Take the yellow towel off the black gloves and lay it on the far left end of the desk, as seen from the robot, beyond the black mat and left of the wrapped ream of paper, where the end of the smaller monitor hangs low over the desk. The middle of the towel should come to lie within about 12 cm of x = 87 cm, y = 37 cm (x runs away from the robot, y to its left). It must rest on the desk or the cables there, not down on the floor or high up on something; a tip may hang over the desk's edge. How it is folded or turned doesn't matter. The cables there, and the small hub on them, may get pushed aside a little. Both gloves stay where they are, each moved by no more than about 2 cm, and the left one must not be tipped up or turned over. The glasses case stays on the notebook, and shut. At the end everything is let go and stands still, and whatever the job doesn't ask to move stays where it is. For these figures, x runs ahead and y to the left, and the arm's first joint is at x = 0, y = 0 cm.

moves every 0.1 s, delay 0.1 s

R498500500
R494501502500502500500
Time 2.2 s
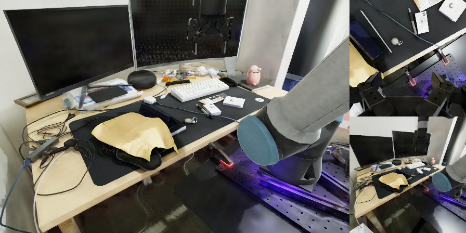C532 R528540407502600500600498510085

R487502504500505500500
R480504505500508500500
R472506506500510500500
R465508506500512500500
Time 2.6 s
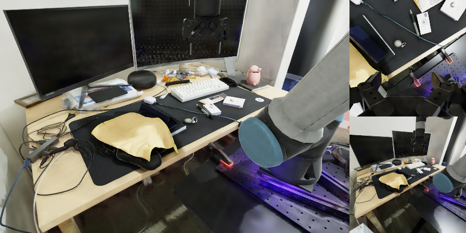C532 R523540409502600500600498503085

R459511505500513500500
R454513502500515501500
R449516499500516501500
R444519496500517501500
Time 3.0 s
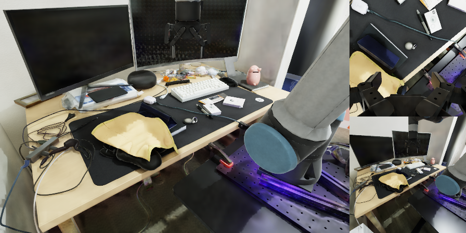C532 R508544411501600500599499485085

R441522492500517500500
R440524488500518500500
R440526483500518500500
R442529479500517500500
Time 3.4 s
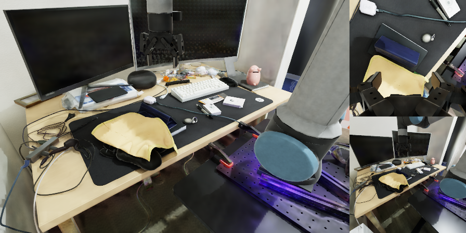C532 R486552408501600500593499464085

R444530475500516500500
R447530473500516500500
R452529472500515500500
R458528472499513500500
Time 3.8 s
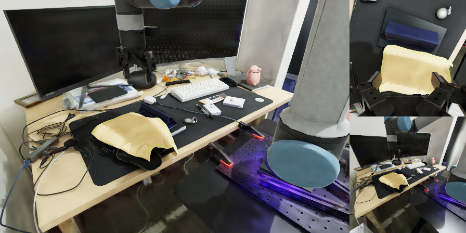C532 R466562400500600500584500445085

R465526473499511500500
R472522476500509500500
R480517481500507500500
R488511488500504500500
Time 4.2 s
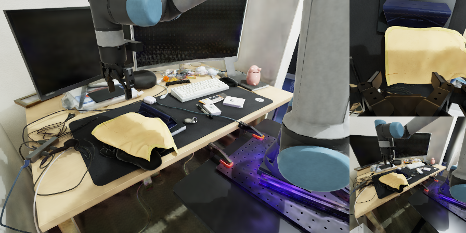C532 R453570391500600500575500434085

R495505495
R499502498
hold
R500502499
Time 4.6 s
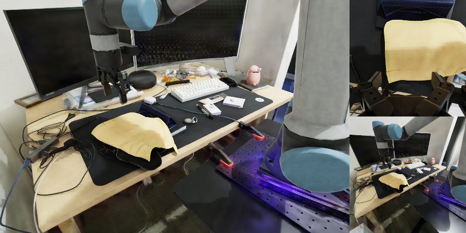C532 R451572390500600500574500432085

R500502499
R501502499
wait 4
R497505502500500500490
R493509505500501500490
R491512508500501500490
R493508507
R493508507500500500480
